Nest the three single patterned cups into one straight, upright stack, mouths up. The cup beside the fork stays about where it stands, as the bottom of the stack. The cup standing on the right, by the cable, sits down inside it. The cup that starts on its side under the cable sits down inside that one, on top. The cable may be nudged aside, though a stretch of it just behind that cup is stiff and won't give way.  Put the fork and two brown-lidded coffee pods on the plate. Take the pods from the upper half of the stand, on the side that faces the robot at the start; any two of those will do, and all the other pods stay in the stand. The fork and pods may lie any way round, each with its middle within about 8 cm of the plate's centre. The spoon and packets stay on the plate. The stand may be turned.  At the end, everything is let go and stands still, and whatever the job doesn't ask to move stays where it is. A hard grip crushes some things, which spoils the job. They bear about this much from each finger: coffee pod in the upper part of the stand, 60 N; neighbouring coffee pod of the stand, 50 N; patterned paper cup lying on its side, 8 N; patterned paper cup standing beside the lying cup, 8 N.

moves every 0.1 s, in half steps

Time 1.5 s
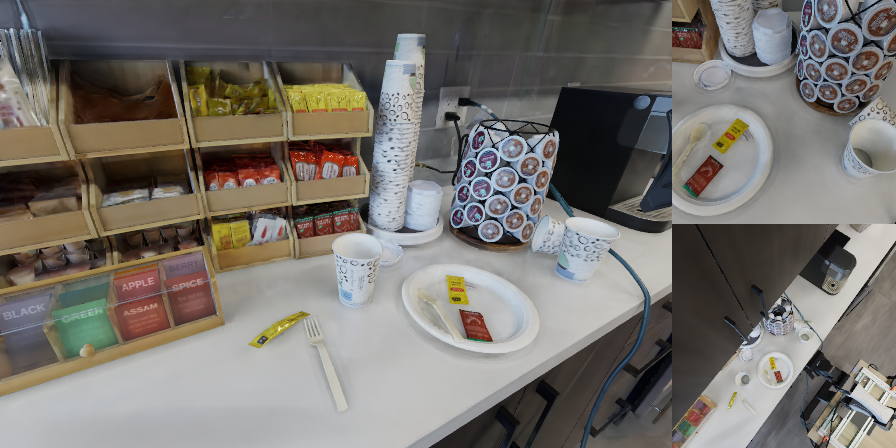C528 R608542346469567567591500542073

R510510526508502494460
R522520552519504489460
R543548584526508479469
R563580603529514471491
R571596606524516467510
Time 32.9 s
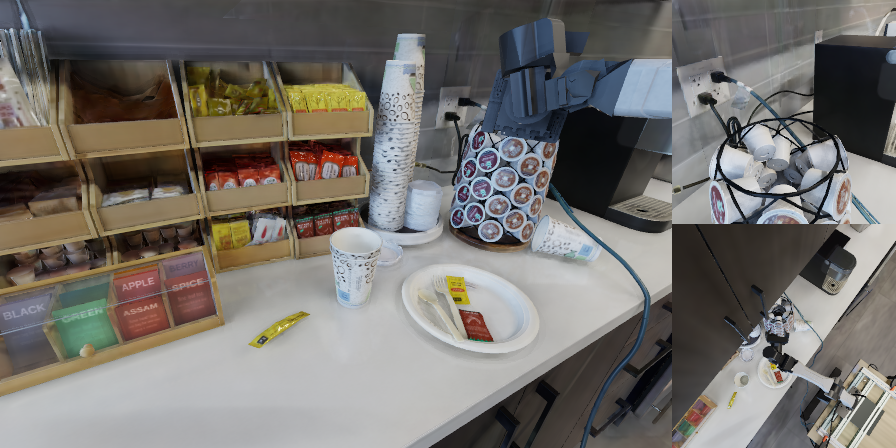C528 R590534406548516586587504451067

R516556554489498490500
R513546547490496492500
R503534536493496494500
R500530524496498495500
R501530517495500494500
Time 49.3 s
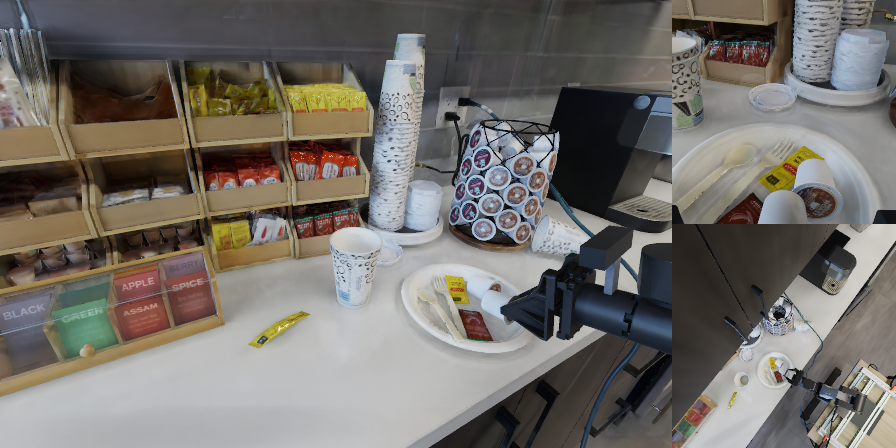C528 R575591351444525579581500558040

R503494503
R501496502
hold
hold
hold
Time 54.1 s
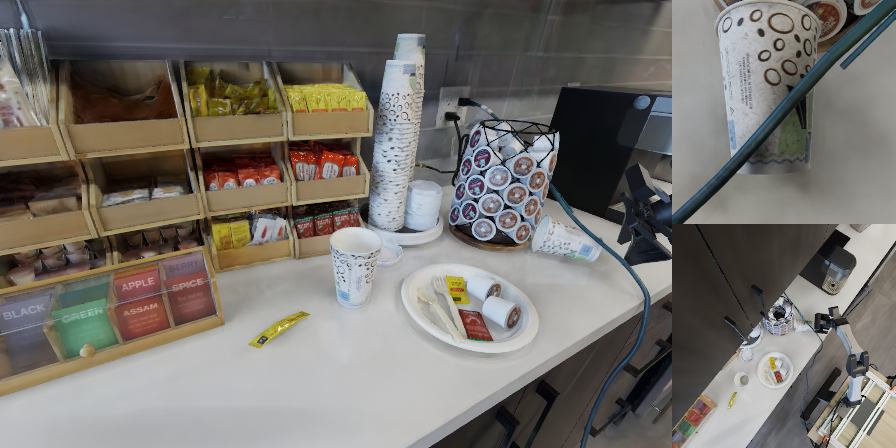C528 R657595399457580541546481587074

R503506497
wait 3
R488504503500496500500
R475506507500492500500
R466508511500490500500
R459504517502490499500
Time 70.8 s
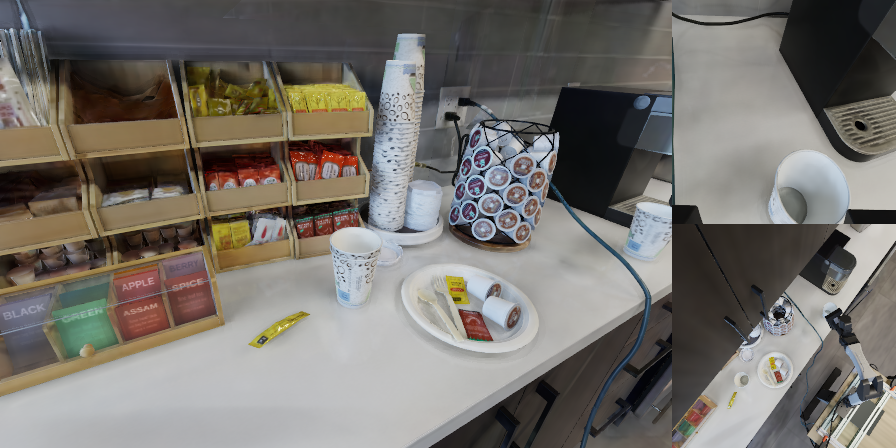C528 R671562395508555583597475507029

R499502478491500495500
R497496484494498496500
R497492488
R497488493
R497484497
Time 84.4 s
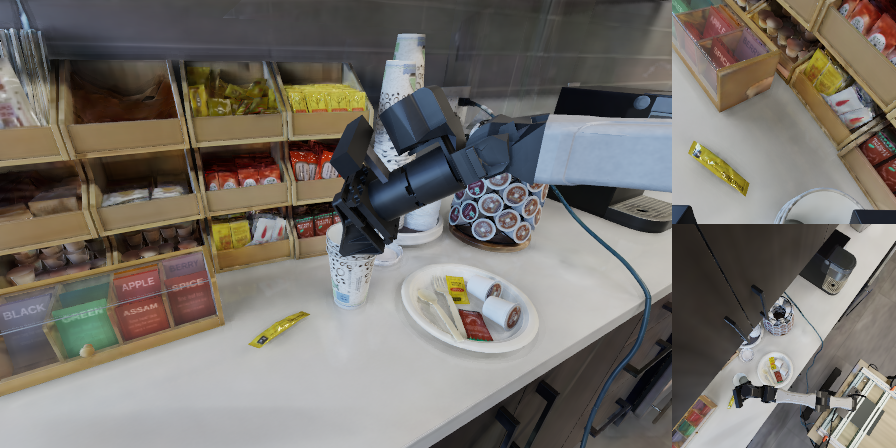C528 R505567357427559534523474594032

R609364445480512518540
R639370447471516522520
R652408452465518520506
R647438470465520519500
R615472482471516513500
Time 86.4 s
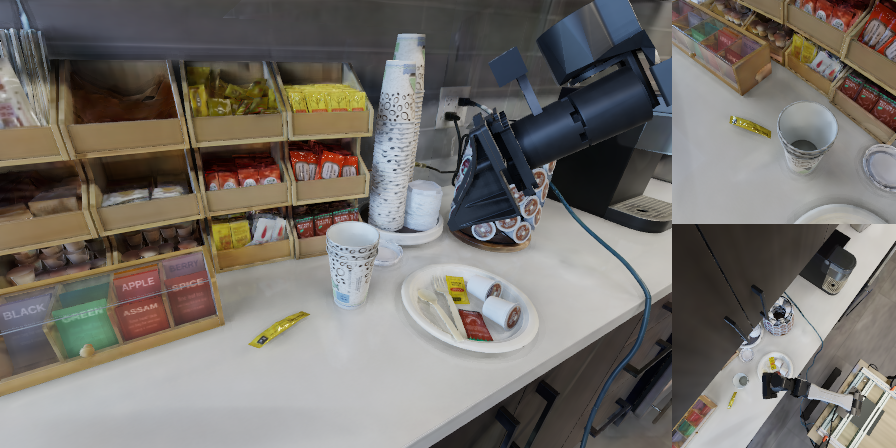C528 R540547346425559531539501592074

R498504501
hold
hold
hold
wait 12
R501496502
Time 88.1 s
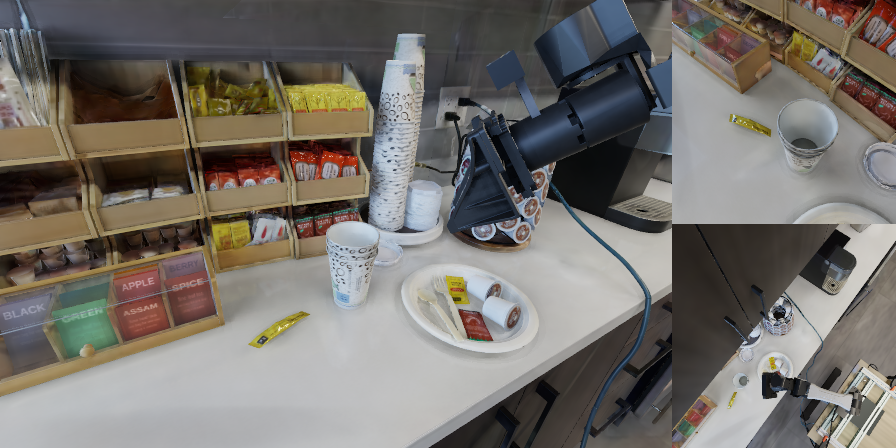C528 R540548346426559530539501592074

done
